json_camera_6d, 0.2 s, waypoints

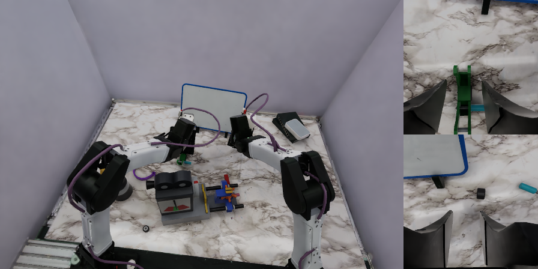R 163 30 943, 14 -18 97, 96 25 -9, 41. L -76 44 906, 10 -18 98, 99 13 -7, 52. Camera 810, 3 -63 -78
{"right": {"position": [0.163, 0.030, 0.943], "rotation": [0.223, -0.951, -0.213, 0.965, 0.247, -0.091], "gripper": 0.041}, "left": {"position": [-0.076, 0.044, 0.906], "rotation": [0.118, -0.974, -0.193, 0.988, 0.134, -0.072], "gripper": 0.052}}

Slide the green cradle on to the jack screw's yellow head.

{"right": {"position": [0.185, 0.022, 0.941], "rotation": [0.220, -0.933, -0.283, 0.937, 0.283, -0.205], "gripper": 0.041}, "left": {"position": [-0.076, 0.044, 0.906], "rotation": [0.118, -0.974, -0.194, 0.988, 0.134, -0.072], "gripper": 0.053}}
